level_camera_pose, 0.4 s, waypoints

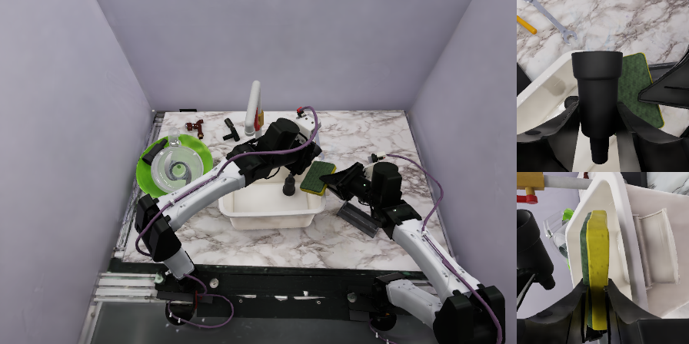R 185 751 441, -54 37 75, 41 90 -15, 13. L 114 686 478, 66 50 56, 68 -10 -72, 37. Camera 974, -2 85 53, 100 3 0
R546688360446537575541590485013 L529672369566550556568490428037

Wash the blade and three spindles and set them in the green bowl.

R545685364459525588528595486000 L529672369566550556568490428000
